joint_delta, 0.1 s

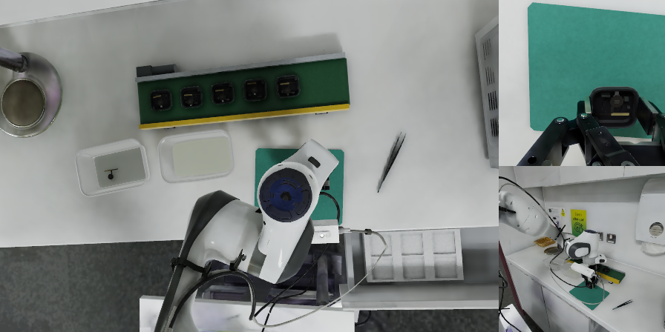R joints -3 4 -16 -128 3 131 -25, 503 -164 57, -1 1 -100, -7 100 1, 50. Camera 549 -210 917, -1 17 -99, 0 -99 -17

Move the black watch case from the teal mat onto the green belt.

R496589500673518415491459
